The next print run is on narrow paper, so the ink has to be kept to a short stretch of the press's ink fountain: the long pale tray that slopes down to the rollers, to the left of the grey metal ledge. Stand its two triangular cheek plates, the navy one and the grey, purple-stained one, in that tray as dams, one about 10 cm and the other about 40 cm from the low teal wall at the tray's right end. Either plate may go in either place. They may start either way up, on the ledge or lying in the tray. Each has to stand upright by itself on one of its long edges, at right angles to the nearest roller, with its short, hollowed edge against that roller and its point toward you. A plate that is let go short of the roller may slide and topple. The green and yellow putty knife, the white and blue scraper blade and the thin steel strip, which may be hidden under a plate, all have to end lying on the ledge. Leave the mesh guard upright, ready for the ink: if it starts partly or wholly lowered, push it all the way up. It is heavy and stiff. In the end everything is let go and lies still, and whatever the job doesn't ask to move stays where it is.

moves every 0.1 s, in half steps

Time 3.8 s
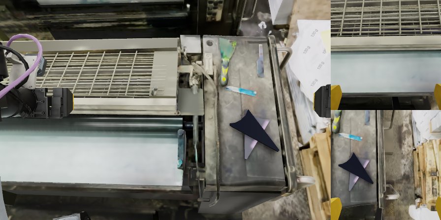C564 R588638319504587550600497496093 L423640325499588547600503497093

R491520504492494498479 L502508502502494492500
R482540506487486495479 L503514505505486487500
R471564512477478493490 L507524506509480477500
R468578518473472490500 L509522506515472470500
R473564519478474489500 L511508506518474471500
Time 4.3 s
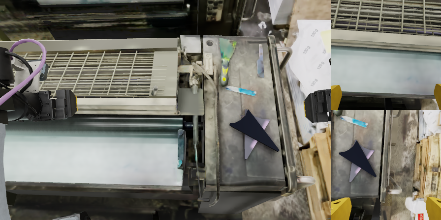C564 R582648320500592538600497507073 L423647325501589545600495506093

R476564517478474487500 L512500511521472470500
R473564519479472485500 L514504513521472468500
R476560517480474488500 L512506511518474471500
R476566517478474487500 L514506511519474469500
R476570517478472487500 L513504515521472468500
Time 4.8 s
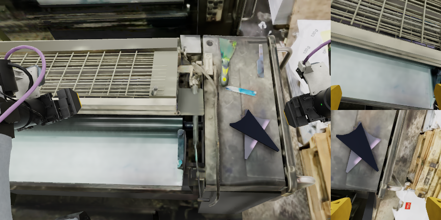C564 R577661322501597524597493524073 L424651326506586551596480522093

R477562513480474488500 L512502513521474470500
R472568515476472489500 L511502515521472468500
R472570515476472487500 L513502517523472468500
R475566511478474489500 L511502515521474470500
R474570509474472488500 L511502515521474470500
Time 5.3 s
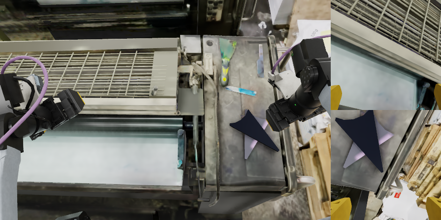C564 R570675325503600509591493541073 L425657327509581558586464536093

R473572511474470488500 L511500517523472468500
R476564509476474489500 L509500514521474470500
R474568509474472488500 L509498516523474470500
R474568507472470488500 L508498518523472468500
R476562505474472488500 L509498516520474472500
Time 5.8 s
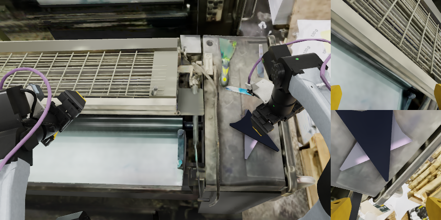C564 R565690328509599493583497556073 L426663327511576564572449547093

R476562509476472489500 L509496516521474470500
R476560515480472490500 L510496519523474470500
R476558517479474491500 L511498517522476472500
R481566512483478492500 L512502519523472468500
R488570508487484493500 L512502521526470465500
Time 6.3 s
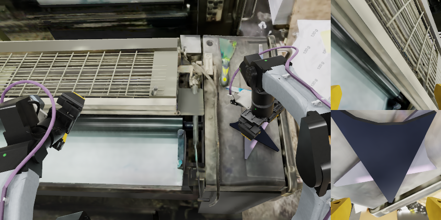C564 R560704330515597482574501567073 L427668329510570571553436555093

R495546505493490494500 L512506521526466463500
R498528498493492496500 L508504522527462461500
R503512488493494496500 L507502526529460461500
R503508484491494496500 L502502527529458461500
R504508482491496496500 L500502529529456461500
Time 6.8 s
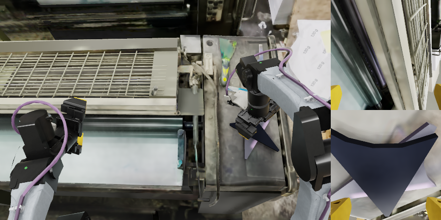C564 R559708333515598484573500568073 L430677330509563578524423559093

R504506480491496496500 L498498528531454462500
R504506480491496496500 L496494538529464471500
R503506484491496496500 L492486545524476483500
R503502486493498496500 L489480549521484490500
R503500488494500499500 L494482540517490496500
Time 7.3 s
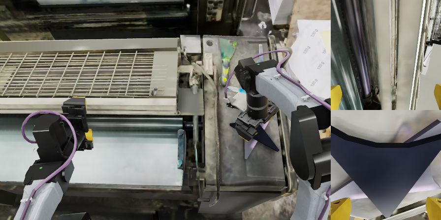C564 R559709332517597482572500570073 L430682335504556583504417556093

R502496490 L497484532515494497500
R502496490 L498486526513496499500
R502496492 L499494524511496498500
R501496496 L500494520508498500500
R500496498 L500494520508498500500
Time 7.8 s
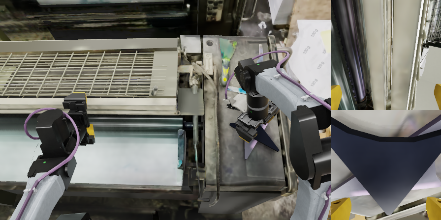C564 R559709330517596480572501570073 L430683339503554584502416554093

L500496520508498500500
L500494518508498500500
L501490515508500500500
L500486510508500500500
L500486508508500500500
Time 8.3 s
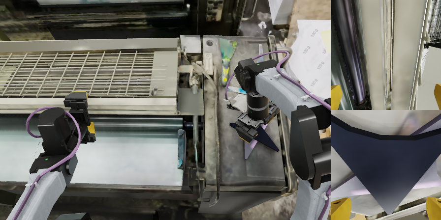C564 R559709330518596480572502570073 L430683340503554584502416554093

L500488508508500500500
L501488506506500499500
L501492504
L502496502
hold
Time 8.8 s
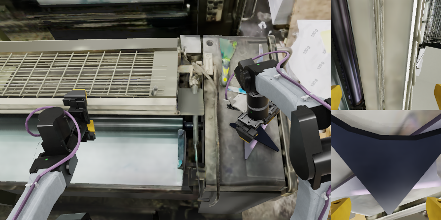C564 R559709330518596480572502570073 L430682341503551586502414551093

hold
hold
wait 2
R497512505498500498500 L501492515
R494528511 L502484531496500501500
R494532511 L501482543
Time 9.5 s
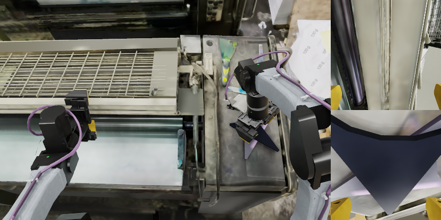C564 R559709330518596479572502570073 L431683343503554584502416553093

R494536511 L499474551500500502500
R493534513 L496484546
R493534515 L497494542500498502500
R493532515 L497488534
R493530513 L497480534506498501500
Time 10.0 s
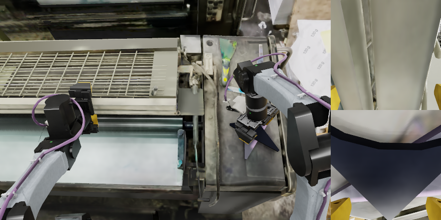C564 R559711330518596478572503570073 L431686349504558582502418558093

R494528511 L496474536508498502500
R494526509 L496474536508498502500
R494522507 L496480526502498502500
R495514503 L498486518494500501500
R495514503 L501490513488502499500
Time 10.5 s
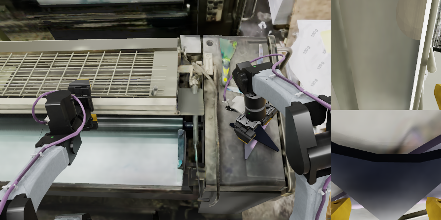C564 R559713331518596479572502570073 L430686351500559581501419559093

R495514503 L503496505482504500500
R497514503 L505498503486504499500
R497514503 L508498502490506500500
R497514503 L508498502494506499460
R497514503 L508498502494506499460
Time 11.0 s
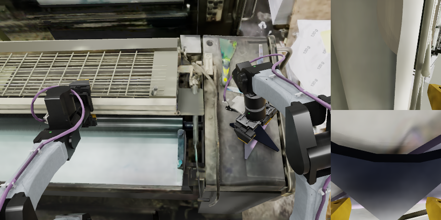C564 R559713331518596479572502570073 L429686351499562579501421562079

R497514503 L508500502494506499460
R497514503 L508500502494506499460
R497514503 L508500502494506499460
R497514503 L508500502494506499490
R495514503 L508500502494506499490
R497514503 L508500502494506499490
R497514503 L508500502494506499490
R497514503 L508500502494506499490
R497514503 L508500502494506499490
R497514503 L508498502494506499490
R497512503 L508498502494506499490
R497514503 L508494502492506500490
R497514503 L508490502490506500490
R497514503 L508488502488506499490
R497514503 L508484502486506499490
R497514503 L507482504486506499490
R497512503 L507478506486506499490
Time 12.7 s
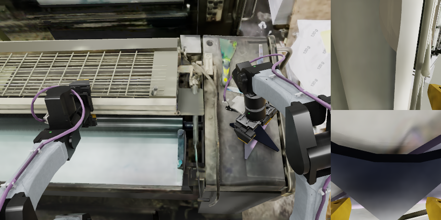C564 R559713331519596479572502570073 L429686351499562579501421562079

R497514503 L507476506484506499490
R497514503 L507474508484506499490
R497514503 L508472510484506499490
R497514503 L508470512484508497490
R497514503 L508470512484508497490
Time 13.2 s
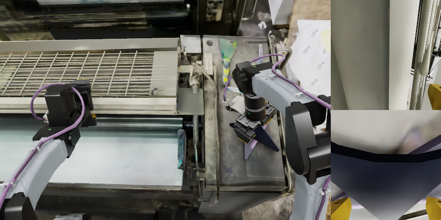C564 R559713331519596479572502570073 L429685351498564577502423564080

R497514503 L509468514484508497490
R497514503 L511468515484508497490
R497514503 L511466517484508497490
R495514503 L508464518484506497490
R497514503 L508464520482506496490
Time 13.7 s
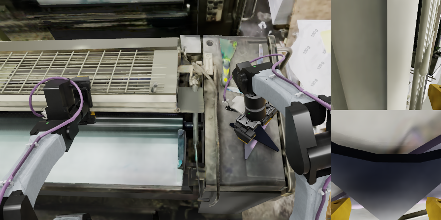C564 R559713331519596479572502570073 L429684352498568574502426568080

R497512503 L509460524480506496490
R497514503 L509458526478506495490
R497514503 L508458528474506496490
R497514503 L509456533474506496490
R497514503 L509454535472506496490
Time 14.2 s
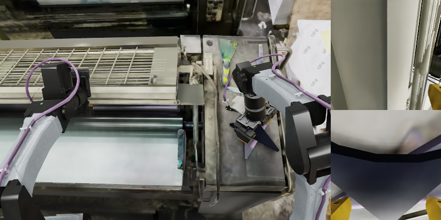C564 R559713331519596479572502570073 L429679356498576565502435576080

R497514503 L509456537472506496490
R495514503 L508458539472506496490
R497514503 L508460539474506496490
R497514503 L508464539474506496490
R497514503 L510466539475506495490
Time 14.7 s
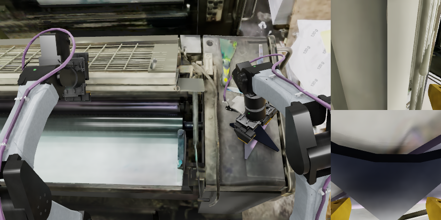C564 R559713331519596479572502570073 L429672362498585552502448585080

R495514503 L508468541477504495490
R497512503 L510470541477504495490
R497514503 L510472541477504495490
R497514503 L510474541478504495490
R497514503 L508478539481504494490
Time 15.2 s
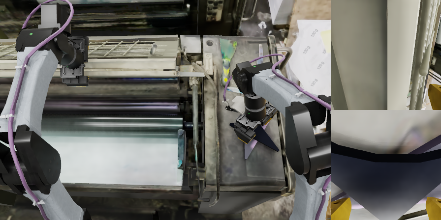C564 R559713331519596479572502570073 L430667369497592538502462592080

R497514503 L507484532485504495490
R497514503 L508486528489504494490
R497512503 L509490524491504494490
R497514503 L507490524491504494490
R497514503 L507492524491504494490
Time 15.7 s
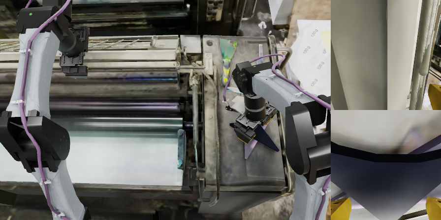C564 R559713331519596479572502570073 L430665373497595530502470595080

R497512503 L507492524493504494490
R497514503 L508496518495504493490
R497514503 L508498512499504494490
R497514503 L508500510501504494490
R497514503 L508500510501504494490
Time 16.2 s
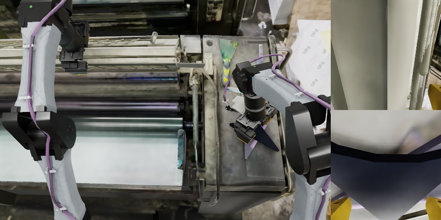C564 R559713331519596479572502570073 L430664374497596527502473596080

R497514503 L508500510501504494490
R497514503 L508500510501504494490
R497512503 L508500510501504494490
R497514503 L507500508501504494490
R497514503500498500460 L507498504508504493514
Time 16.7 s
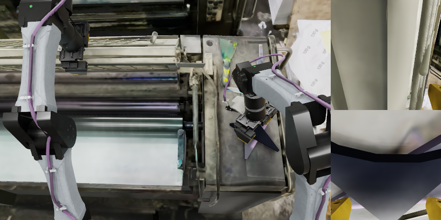C564 R559713331519596479572502570065 L430664374497596527502473596080

R497514503500498500460 L506498499514504493513
R497512505500498500460 L508496502520504492512
R497512505500498500460 L508488500524504493500
R497504503500500500460 L510474494520504494500
R497498503 L507458485516504493500
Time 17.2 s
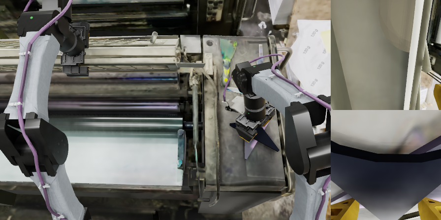C564 R559713331519596478572502570057 L430664375498592539503462592092

R497498503 L505440475518508502500
R497498503 L502426462524512513500
R497498503 L500424453529518525500
R497498503 L497426458533522536500
R497498503 L493436466534524544500
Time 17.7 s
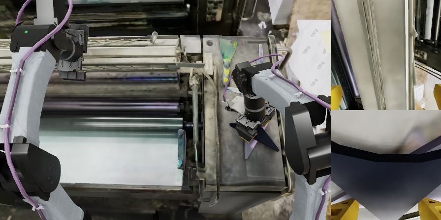C564 R559713331519596478572502570057 L432657369494586551514450586092

R497498503 L487444475535524548500
R497498503 L485454476535522548460
R497498503 L482454478536522551460
R497498503 L484460480538522551460
R497498503 L482470478536522551460
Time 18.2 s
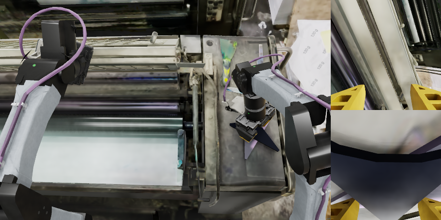C564 R559713331519596478572502570057 L432655363483572567540443572033

R497498503 L483474482538522551460
R497498503 L485470486540522552476
R497498503 L488466489542522550494
R497498503 L490462490542522550500
R497498503 L490460490544520550500
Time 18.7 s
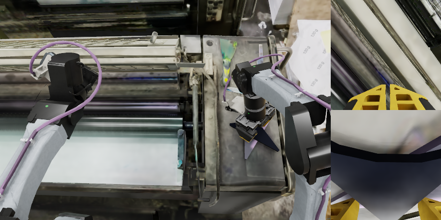C564 R559713331519596478572502570057 L431660357477554581565446554000

R497498503 L490458490544520550500
R497498503 L492458488545522548500
R497498503 L492456488547522549500
R497498503 L495454493547522549500
R497498503 L498454498547524549500
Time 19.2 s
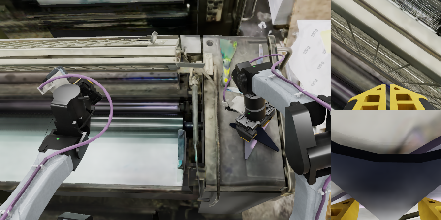C564 R559713331519596478572502570057 L430664353478532592584458535000

R497498503 L500450510547524549500
R497498503 L499448516547524549500
R497498503 L503452525547526549500
R497498503 L505464526543526546500
R497498503 L508464518535522536500
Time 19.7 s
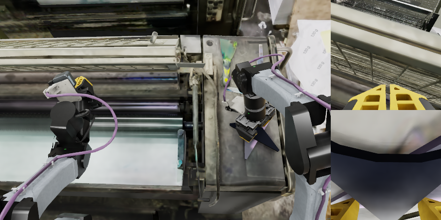C564 R559713331519596478572502570057 L429664356485510598596476517000

R497498503 L510458512536520534500
R497498503 L510456512537522537500
R497498503 L506470511532518533500
R497498503 L506478510528518533500
R497498503 L511472506530518533500
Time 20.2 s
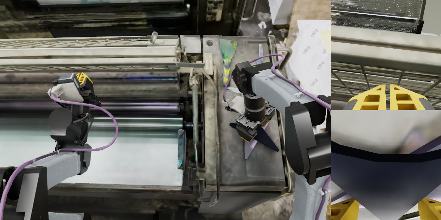C564 R559713331519596478572502570057 L430663359495493600599491505000

R497498503 L507472504523514525500
R497498503 L506476499517510518500
R497498503 L505476495512508513500
R497498503 L503484497508504510500
R497498503 L500492498505502507500
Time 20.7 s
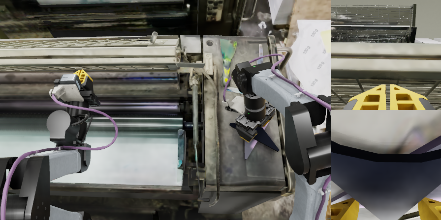C564 R559713331519596478572502570057 L431660360500485599600498500000

R497498503 L498496498503502507500
R497498503
R497498503
R497498503
R497498503
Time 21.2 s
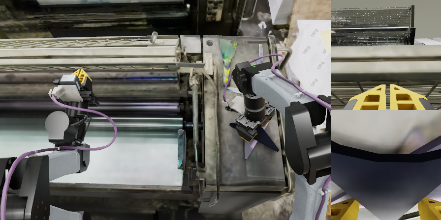C564 R559713331519596478572502570057 L430660360501484599600501499000

R497498503
R497498503
R497498503 L499502504
R497498503 L500500508
R497498503 L499498512
R497498503 L501494516
R497498503 L500490518502500498500
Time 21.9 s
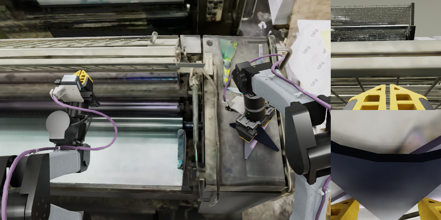C564 R559713331519596478572502570057 L431661360502486599600501499000

R497498503 L499486522
R497498503 L500480520506500499500
R497498503 L501476516508500500500
R497498503 L499474512508500500500
R497498503 L500472510509500498500
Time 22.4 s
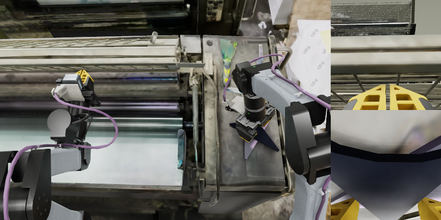C564 R559713331519596478572502570057 L430663361502487599600501499000

R497498503 L500472510509500498500
R497498503 L500472510508500500500
R497498503 L500476508506500499500
R497498503 L501486504
R497498503 L502494502
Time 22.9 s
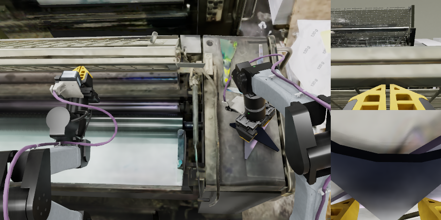C564 R559713331519596478572502570057 L430660363502484599600501499000

R497498503
R497498503
R497498503
R497498503
R497498503
R497498503 L499498504
R497498503 L500498510
R497498503 L499498514
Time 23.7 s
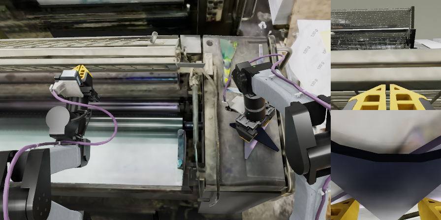C564 R559713331519596478572502570057 L430659363502483599600501499000

R497498503 L499498522
R497498503 L498496528500498498500
R497498503 L500498539498498500500
R497498505 L498500549496498499500
R497498503 L498504557492498498500
R497498503 L499506563486500499500
R497498503 L501502574482500498500
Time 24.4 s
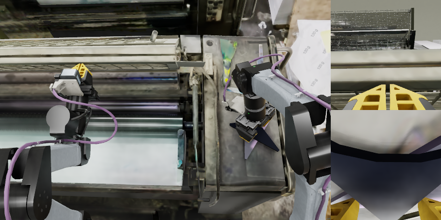C564 R559713331519596478572502570057 L430658364502482598600501498000

R497498503 L500502578478500499500
R497498503 L498504584474498498500
R497498503 L500506584471498500500
R497498503 L502510586469498500500
R497498503 L500512588467498499500
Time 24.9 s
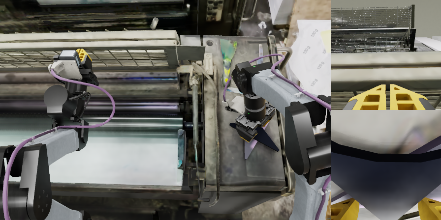C564 R559713331519596478572502570057 L431653374503487599600501497000

R497498503 L501514590467498499500
R497498503 L501512590471496500500
R497498503 L501520572478496499500
R497498503 L501522564482496500500
R497498503 L499522561484496501500
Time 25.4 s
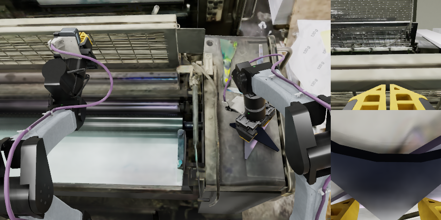C564 R559713331519596478572502570057 L431650385503496600600500497000

R497498503 L500520566484496501500
R497498503 L500520566485496501500
R497498503 L500524559487496501500
R497498503 L499524553487496501500
R497498503 L499526551489496502500
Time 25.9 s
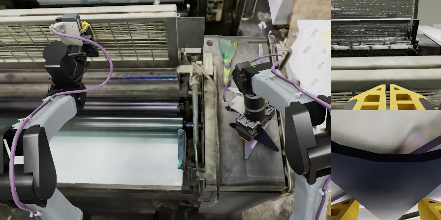C564 R559713331519596478572502570057 L431649394503500600600500497000

R497498503 L499528551489496502500
R497498503 L499528551489496502500
R497498503 L499526551489496502500
R497498503 L500524549491496502500
R497498503 L499522545493496503500
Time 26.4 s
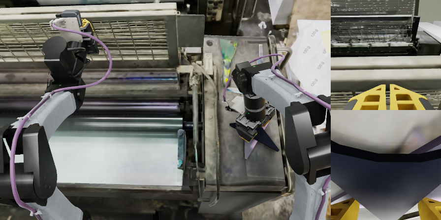C564 R559713331519596478572502570057 L431649395503503600600500497000

R497498503 L500520539496496501500
R497498503 L499520535
R497498503 L498520528
R497498503 L499520522
R497498503 L499520524
R497498503 L497520522
R497498503 L498522520
R497498503 L498520518
R497498503 L500500500500500500500
R497498503
R497498503 L500502498
R497498503 L498500498
R497498503 L497502495
R497498503 L497502493
R497498503 L498502491
R497498503 L500502490
R497498503 L499502487
R497498503 L499502487
R497498503 L499502487
R497498503 L499502487
R497498503 L499502487
R497498503 L499500487
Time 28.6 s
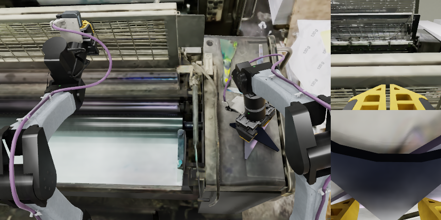C564 R559713331519596478572502570056 L431650394503505600600500497000

R497498503 L500496492
R497498503 L499494496
R497498503
R497498503
R497498503
R497498503
R497498503
R497498503
R499476504 L500500471500500500540
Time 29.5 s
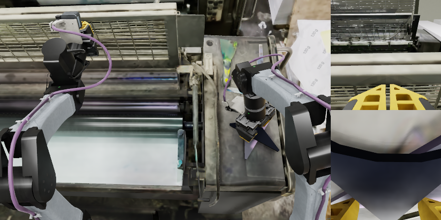C564 R559713331519596478572502570056 L431649393503504600600500497007

R500452502 L500500443500500498540
R494432501500500502490 L512506423497502493529
R489412496497502503490 L523502421496502489505
R485400486495502505490 L529510424493504484500
R490408479495504505490 L528516447493504486500
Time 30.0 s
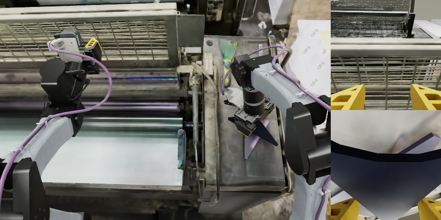C564 R557707334518596480571501570056 L434649377505505600600496495043

R473416474492506510490 L529530449487504483500
R457418470490510516490 L534542448482502480500
R440414475491512521490 L542552435476504477500
R450426475492512519490 L533544450478502481500
R447434470490514518490 L531548449476502480500
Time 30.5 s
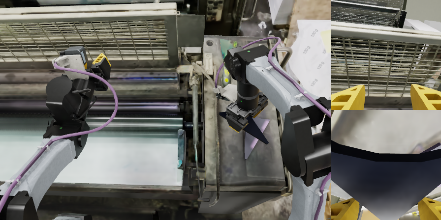C564 R548700333509597478574509567056 L442651365510509599599486492043

R446438468488516520490 L532556446474502478500
R435438470487516522490 L541568433470502477500
R444444474488514520490 L532556447474502480500
R445452472486514519490 L530554447474500480500
R441458471483516521490 L529560443474500480500
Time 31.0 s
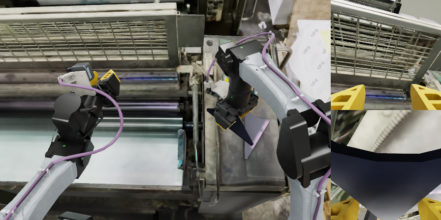C564 R537695332496597476577518561056 L449656354514515598596474490043

R433458471483516523490 L537568430470502479500
R445460472484514519490 L530560447473502484500
R442460473483514521490 L527558449473500484500
R440462475483514521490 L529562443471500482500
R430462475484516525490 L538568428469502481500
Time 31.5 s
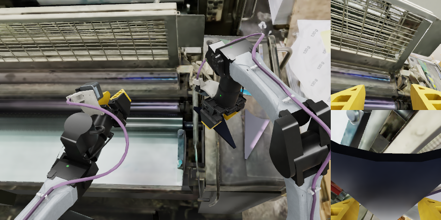C564 R526693330484594471578530555056 L457662341521521595592461488043

R442464475485514521490 L526558444473500484500
R440464477487514522490 L524558446470498485500
R434466484489516524490 L527564442468496485500
R425466488488516526490 L534570429469498483500
R434468494493514525490 L522564443472498488500
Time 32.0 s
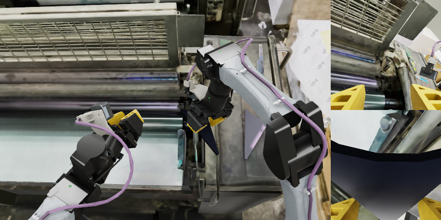C564 R515692326473590466578541546056 L467667328530527592585449487043

R431470499494514527490 L516564446472494490500
R428470501496516530490 L518562443470494487500
R418472501493518531490 L530566429470498485500
R431476499494514527490 L516558446473494490500
R429480497492514527490 L514564452473492492500
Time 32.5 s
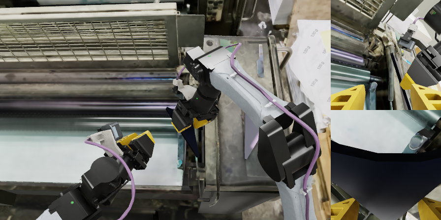C564 R503691326460585466576552539056 L474672316537531587578438489043

R431480497492514527490 L516564456473492492500
R431482497492514527490 L522566454475494493500
R437482497493512525490 L517560461477492495500
R451482498495510522490 L503550478482490500500
R459480499496508520490 L498546500485490505500
